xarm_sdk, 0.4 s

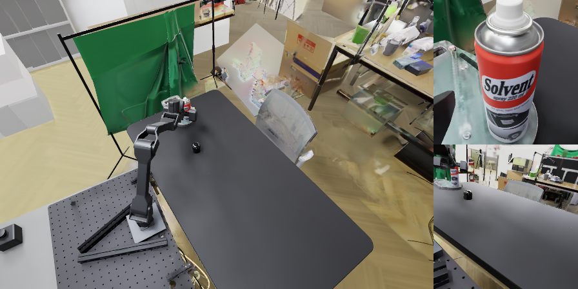R 411 477 142, 59 68 -45, 75 -66 0, 84. Camera 90 -495 1110, 30 54 -79, 88 -48 0
arm.set_servo_cartesian([411.5, 476.7, 141.9, -179.5, -63.6, 48.5])
arm.set_gripper_position(835)

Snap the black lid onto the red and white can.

arm.set_servo_cartesian([404.6, 411.1, 117.3, -179.3, -64.1, 44.7])
arm.set_gripper_position(850)
